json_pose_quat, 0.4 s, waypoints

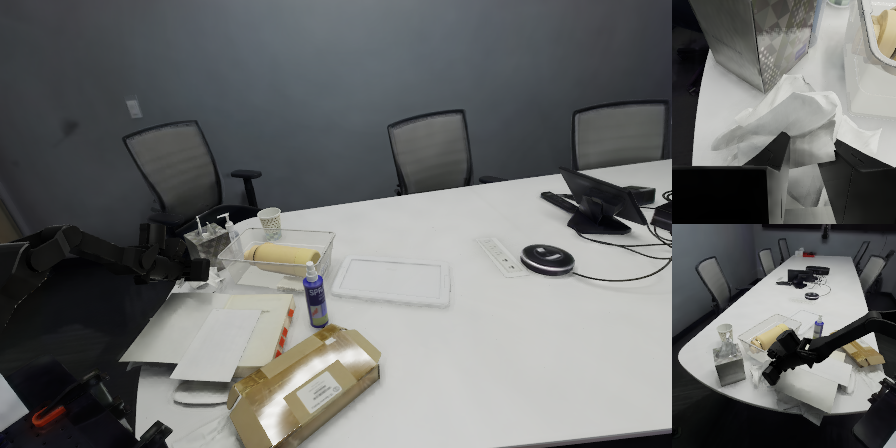R 562 303 100, 69 29 -66, 39 -92 1, 13. Camera 125 -539 639, 73 51 -46, 53 -84 -10
{"arm": {"position": [0.562, 0.303, 0.100], "rotation": [0.080, -0.892, -0.185, -0.404], "gripper": 0.013}}

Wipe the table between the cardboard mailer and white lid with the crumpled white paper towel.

{"arm": {"position": [0.574, 0.322, 0.094], "rotation": [0.082, -0.892, -0.184, -0.405], "gripper": 0.008}}
